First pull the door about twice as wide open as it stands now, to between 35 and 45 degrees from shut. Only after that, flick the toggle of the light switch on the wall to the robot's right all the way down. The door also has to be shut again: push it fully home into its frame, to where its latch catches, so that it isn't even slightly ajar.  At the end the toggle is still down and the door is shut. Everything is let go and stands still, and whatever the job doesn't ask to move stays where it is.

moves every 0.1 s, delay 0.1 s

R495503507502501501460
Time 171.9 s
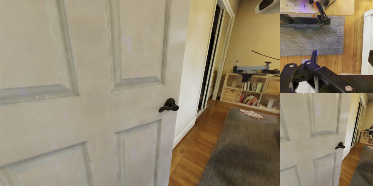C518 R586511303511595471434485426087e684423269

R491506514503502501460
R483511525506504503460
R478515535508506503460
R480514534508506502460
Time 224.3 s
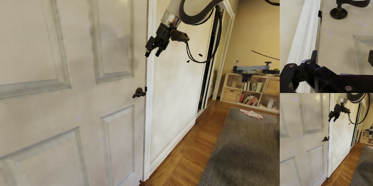C518 R515501423461582541431503428087e633436324

R497500502
R497501502
R498501502
R498501502
R498501502
R498501502
R498501502
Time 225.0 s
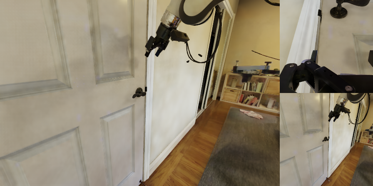C518 R515502423460582541431503428087e633436324

R498500502
R498499502
R499498502
R499498501
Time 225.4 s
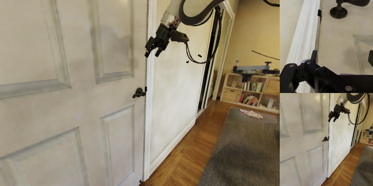C518 R514502423460582541431503428087e632436324

hold
hold
hold
hold
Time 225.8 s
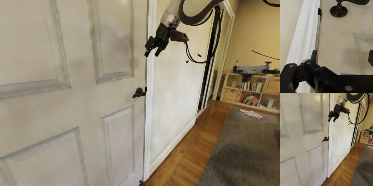C518 R514501423460582541431503428087e632437324

done
